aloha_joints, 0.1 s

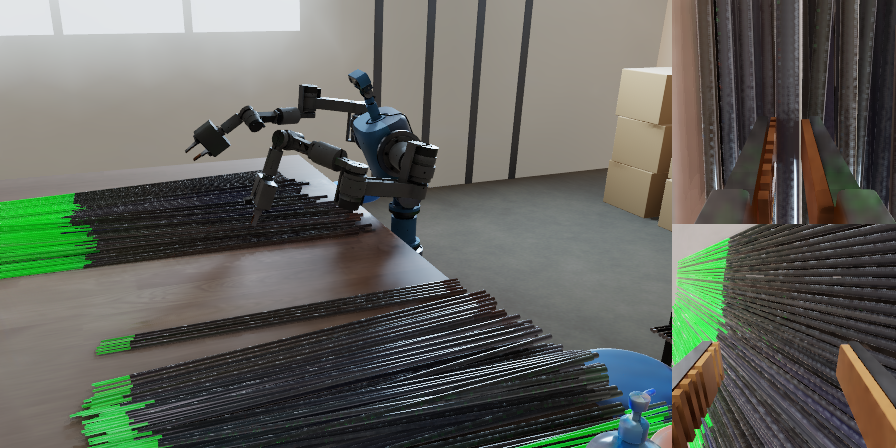R joints 28 67 -53 -123 -51 -64, 817 -371 164, 81 -5 -58, -57 -30 -77, 45. L joints -35 70 -73 -84 87 -59, 612 257 73, 33 3 -94, 10 -100 0, 9. Base. Camera 732 2211 770, -19 -92 -34, -98 20 0
[-0.618, 1.224, -1.273, -1.459, 1.521, -1.023, 0.13, 0.482, 1.168, -0.927, -2.145, -0.884, -1.117, 0.66, 0.000, 0.000, 0.000]

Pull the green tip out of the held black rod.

[-0.612, 1.247, -1.254, -1.450, 1.521, -1.034, 0.00, 0.482, 1.168, -0.927, -2.145, -0.884, -1.117, 0.68, 0.000, 0.000, 0.000]
